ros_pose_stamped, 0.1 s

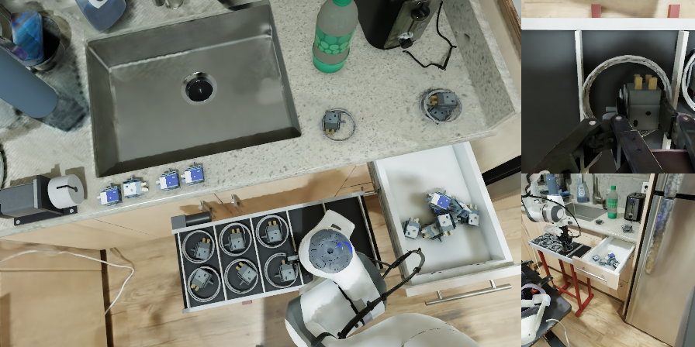R 483 103 -100, 3 -1 -100, -15 99 -1, 36. Camera 444 181 850, 26 5 -97, -4 -100 -6
pose: {position: {x: 0.4825, y: 0.1033, z: -0.0998}, orientation: {x: -0.076, y: 0.997, z: -0.004, w: 0.014}}
gripper: {position: 0.0358}

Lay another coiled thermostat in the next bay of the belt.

pose: {position: {x: 0.4778, y: 0.1039, z: -0.1000}, orientation: {x: -0.076, y: 0.997, z: -0.003, w: 0.015}}
gripper: {position: 0.0003}
